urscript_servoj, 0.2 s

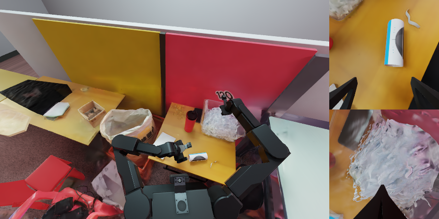R joints -128 51 118 -74 -110 -11 82, 527 -389 184, 29 5 -96, 12 -99 -1, 0. L joints 91 -21 -74 130 89 27 -66, 284 -73 105, 17 -63 -76, -98 -14 -10, 82. Camera -68 70 942, 66 -3 -75, -6 -100 -1
servoj([-2.2324, 0.8966, 2.0625, -1.2832, -1.9156, -0.1855, 1.4332]) # right
rq_move(255) # right
servoj([1.5903, -0.3616, -1.2921, 2.2735, 1.5446, 0.4721, -1.1477]) # left
rq_move(45) # left

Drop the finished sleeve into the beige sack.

servoj([-2.1925, 0.8815, 2.0709, -1.2033, -1.9069, -0.1441, 1.4216]) # right
servoj([1.5458, -0.2521, -1.3266, 2.1525, 1.5607, 0.3882, -1.1286]) # left
rq_move(46) # left
